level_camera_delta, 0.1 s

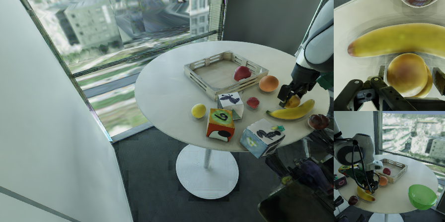R 430 470 472, 0 100 0, -93 0 -36, 70. Camera 496, -8 70 71, 99 12 0

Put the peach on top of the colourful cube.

R500501502500500500459
